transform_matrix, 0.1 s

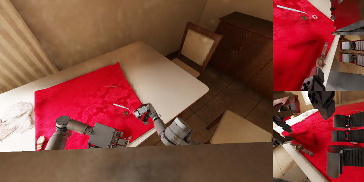R 383 9 125, -9 95 -31, -52 22 82, 7, tips -61 -82 122, -59 -92 116, -35 -108 115, -6 -90 64. L 239 126 94, 12 -3 -99, 8 -100 5, 55, tips -58 79 131, -67 141 126, -45 168 130, -11 105 32. Base. Camera 55 3 778, 62 -1 -78, -3 -100 -2
right matrix: -0.849 -0.520 -0.088 0.383 -0.234 0.222 0.947 0.009 -0.473 0.825 -0.310 0.125; gripper: 0.007; thumb: -0.061 -0.082 0.122; index: -0.059 -0.092 0.116; middle: -0.035 -0.108 0.115; ring: -0.006 -0.090 0.064
left matrix: 0.989 0.084 0.122 0.239 0.089 -0.995 -0.035 0.126 0.119 0.045 -0.992 0.094; gripper: 0.055; thumb: -0.058 0.079 0.131; index: -0.067 0.141 0.126; middle: -0.045 0.168 0.130; ring: -0.011 0.105 0.032
base: 0.000 0.000 0.000

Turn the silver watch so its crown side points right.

right matrix: -0.849 -0.520 -0.088 0.383 -0.234 0.222 0.947 0.009 -0.473 0.825 -0.310 0.122; gripper: 0.009; middle: -0.035 -0.107 0.115
left matrix: 0.989 0.084 0.125 0.240 0.089 -0.995 -0.034 0.126 0.122 0.045 -0.992 0.091; gripper: 0.057
